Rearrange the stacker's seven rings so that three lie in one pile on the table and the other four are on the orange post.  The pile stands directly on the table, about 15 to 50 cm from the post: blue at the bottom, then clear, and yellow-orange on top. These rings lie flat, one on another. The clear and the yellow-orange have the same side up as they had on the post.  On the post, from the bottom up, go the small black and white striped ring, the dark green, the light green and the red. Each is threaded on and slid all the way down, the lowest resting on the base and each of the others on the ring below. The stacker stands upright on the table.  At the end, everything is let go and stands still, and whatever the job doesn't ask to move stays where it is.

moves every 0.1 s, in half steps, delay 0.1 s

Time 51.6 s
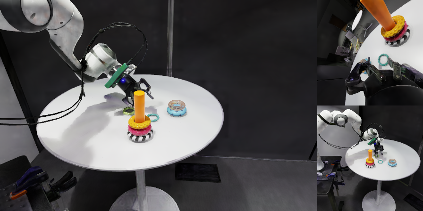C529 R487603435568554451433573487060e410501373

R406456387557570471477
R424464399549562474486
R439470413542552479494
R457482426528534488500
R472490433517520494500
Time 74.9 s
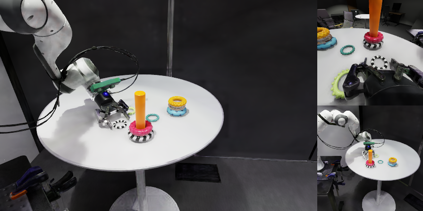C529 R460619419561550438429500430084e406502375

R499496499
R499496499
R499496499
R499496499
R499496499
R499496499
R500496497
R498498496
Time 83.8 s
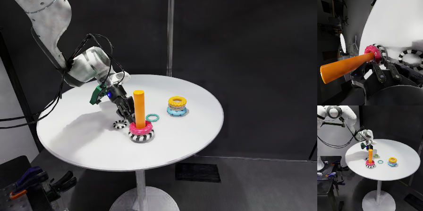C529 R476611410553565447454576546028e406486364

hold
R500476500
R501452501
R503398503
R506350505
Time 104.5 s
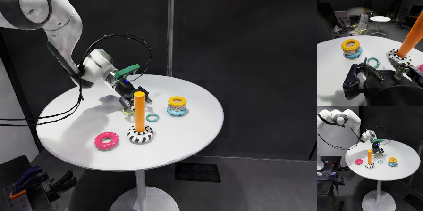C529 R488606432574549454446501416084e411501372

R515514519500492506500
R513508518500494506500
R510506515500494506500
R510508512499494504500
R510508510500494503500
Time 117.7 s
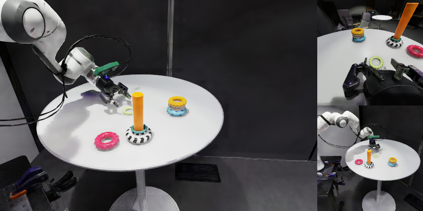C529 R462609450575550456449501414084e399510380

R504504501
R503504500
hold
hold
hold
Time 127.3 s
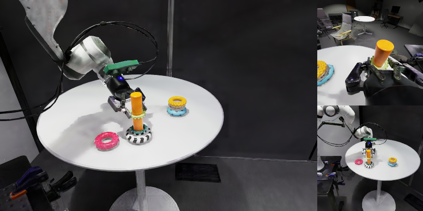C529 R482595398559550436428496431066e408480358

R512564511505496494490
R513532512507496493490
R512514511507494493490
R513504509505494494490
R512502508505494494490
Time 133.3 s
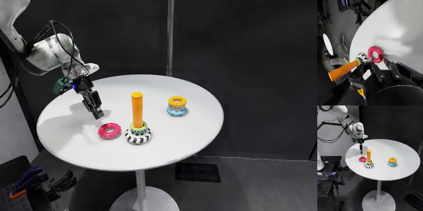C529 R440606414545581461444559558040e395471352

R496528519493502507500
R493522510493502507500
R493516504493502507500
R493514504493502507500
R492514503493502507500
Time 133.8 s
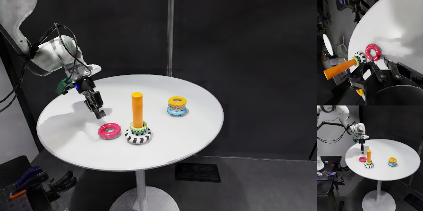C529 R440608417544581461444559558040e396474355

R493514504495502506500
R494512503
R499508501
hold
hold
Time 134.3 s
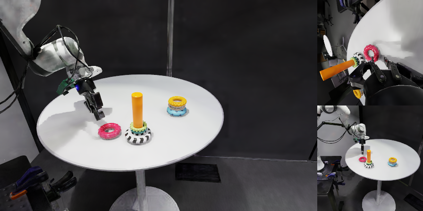C529 R439610417542581458443559557040e397476357

R501496499
R499496499
R499496499
R499496499
R500496497
R500496497
R500496497
R500496497
R500496497
R500496497
R500496497
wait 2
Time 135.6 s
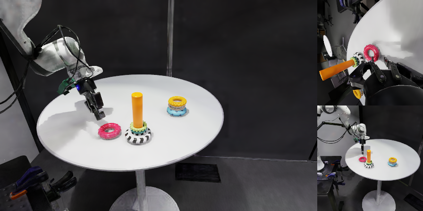C529 R439610418541581458443559557040e397476357

hold
hold
hold
hold
R503506497
R505510494
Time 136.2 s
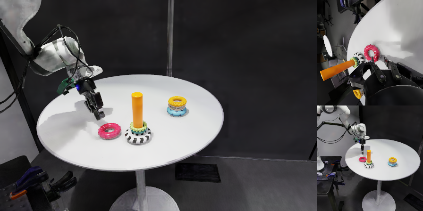C529 R439609417541581457443559557040e397475357

R508514494
R511518494
R515520495
R516522498
R517526499
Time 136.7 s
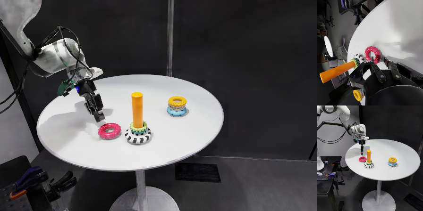C529 R440610415541580456443560557040e397475357

R517528502
R519530504
R519528504504496498500
R519530506504496498491
R519530506504496498491
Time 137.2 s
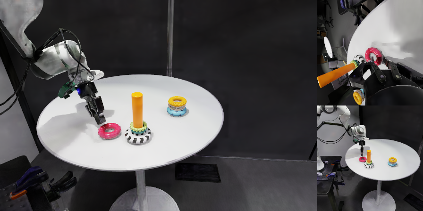C529 R441612412540580456443560557039e398475357

R519530509504496498492
R517528511504496498500
R516528512503496497500
R515526514503494497500
R515526514503494497500
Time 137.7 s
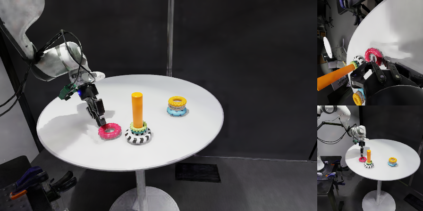C529 R442613411539581456443559557030e398476357

R516528515506496497500
R515528514506496497500
R515526514504496496500
R515526514503496497500
R515526514
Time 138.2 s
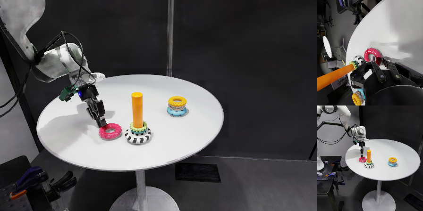C529 R442614411540581456443559557030e398476357

R515526514504498496500
R515524516504498496500
R515522516506496497500
R515522516506496497500
R515522516506496497500
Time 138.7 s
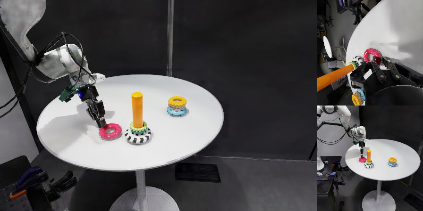C529 R442615411540581456443559557030e399476358

R510520512
R507514510
R504506507
R502504507
R500500500
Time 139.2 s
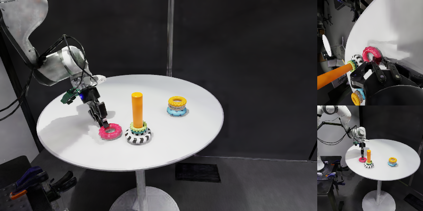C529 R444617412542581458443559557031e399477358

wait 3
R500502500500500500469
R500504500500500500469
R500504500500500500471
R497504500500500500472
R497504500500500500472
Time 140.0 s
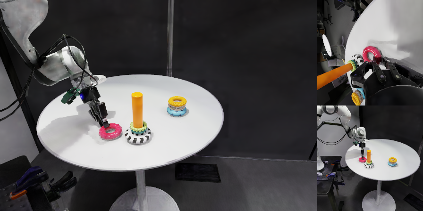C529 R444617412542581458443559557028e399477358

R497504500500500500472
R497504500
R497504500
R497504500
R497504500
R494478503
R492452506
R490404510497500497490
R491356513
R497318506493500496490
R501300499490500499490
R514300488490502499490
R523308481489502500490
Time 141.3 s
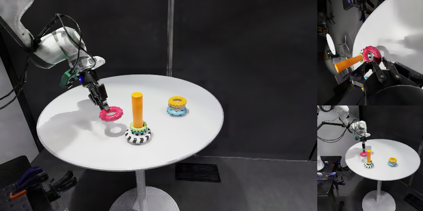C529 R446599417545579459445561557028e396472352

R541324470489502500490
R558336464487502502490
R586372452487502502490
R608402443486502500490
R606448443486500500490
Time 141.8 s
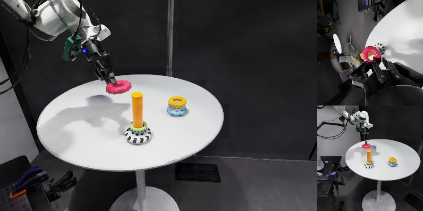C529 R457570416548576456448565555028e394465342

R593484445489500500490
R559500460490498502490
R537510475494496503490
R515504487494496503490
R503496491496496504490
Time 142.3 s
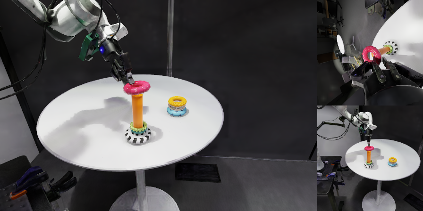C529 R475568407548573452450568554028e398465341

R498488493496496504490
R497484494497496503490
R497484494497496503490
R497484494497496503490
R497484494
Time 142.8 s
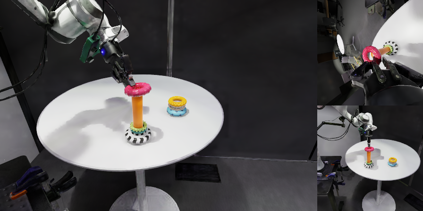C529 R475569407548573452449568553028e398466342

R497484494
R497484492
R497488492
R495494490
R495500490
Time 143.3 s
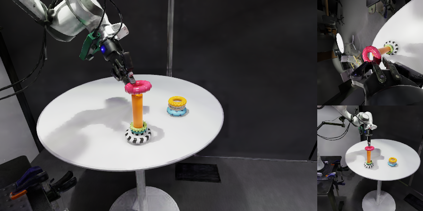C529 R475567407549573453448568552028e398465341

R494504492
R494504495
R496502496
hold
hold
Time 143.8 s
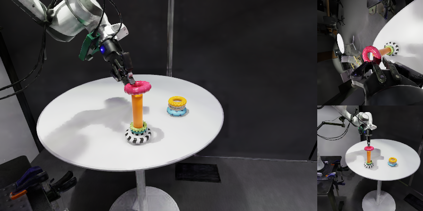C529 R475567406548573452448568551028e398465341

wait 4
R494506503
R492512506
R492518506
R495522506
R496528507
R499534510
R500552511
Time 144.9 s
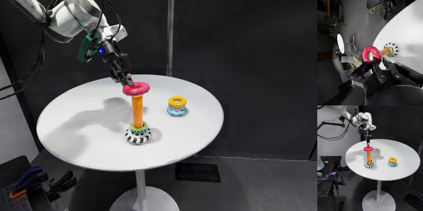C529 R474568405548573451448569551028e398465341

R502570516
R505586521
R508594524
R511614527
R514628526
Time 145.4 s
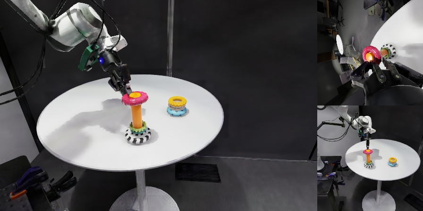C529 R472578405547573450448568551028e399467344

R515626522
R513618518
R515590516
R516564515
R518538516504496496490
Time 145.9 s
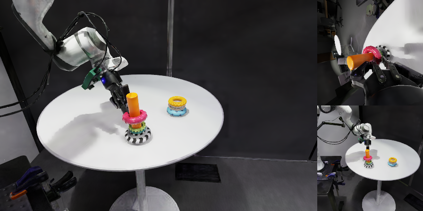C529 R471596406546573450448568551028e403473352

R518524516504496496490
R518516516504496496490
R516516515
R516516515
R515516514
R515516514503498497514
R515516514503498497507
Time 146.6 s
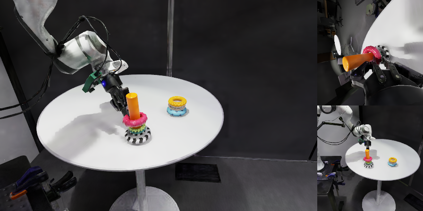C529 R471599406546573450448568551028e404475353

R513514512503498497507
R510512510
R509508508
R504504507
R503500506
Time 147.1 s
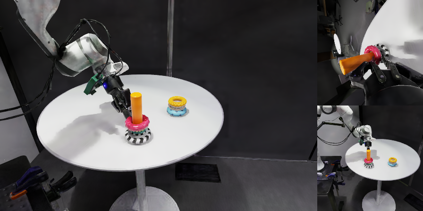C529 R473601407548573452448568552034e404476354

hold
hold
hold
R498498496
R498498496
R498498496
R498498496
R498498496
R497498497
R497498497
R497498497
R497498497
R497498497
R497498497
R497498497
R497498497
R497498497
R497498497
R497498497
R497498497
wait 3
R488480510
R477464522
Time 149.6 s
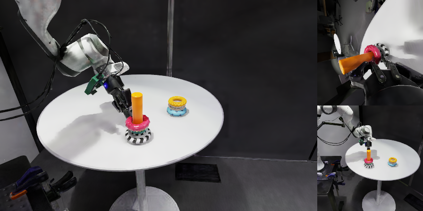C529 R473601408548573451448568552034e404476355

R456436544
R438416563
R433422572
R436438571
R452464557500500503540
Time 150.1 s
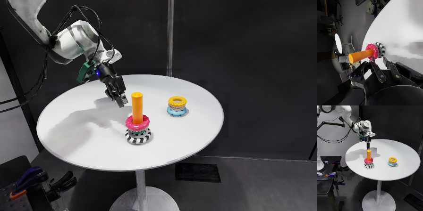C529 R464590415549573452449569551034e401473353

R469484542499502501540
R487498526499502501540
R495506517499504501539
R499510516499504504531
R500512514500504503523
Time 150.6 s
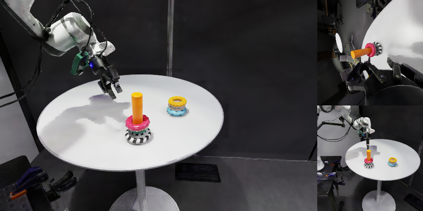C529 R459585420550572452448569551066e398473353

R500512514500502503514
R502512516500502503506
R502512513
R503510511
R503506506
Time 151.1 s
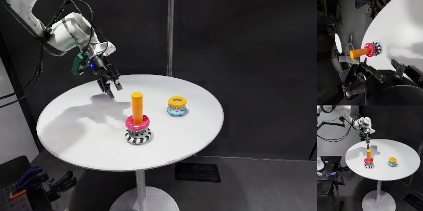C529 R459586421548573452448568552084e399474354

hold
hold
R497496500
R499496499
R499496499
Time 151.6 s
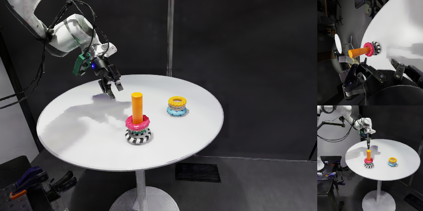C529 R459587422548573452448568552084e399475356

R500498497
R500498497
R500498497
hold
hold
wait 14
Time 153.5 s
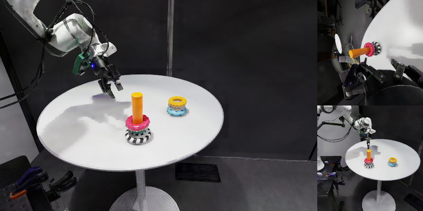C529 R459586422548573452448568552084e399475355

hold
hold
hold
hold
hold
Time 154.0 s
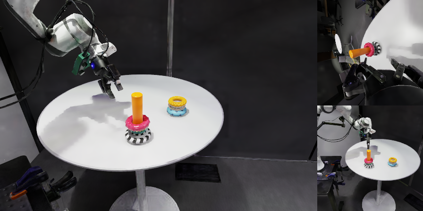C529 R459586422548573452448568551084e399474355

done
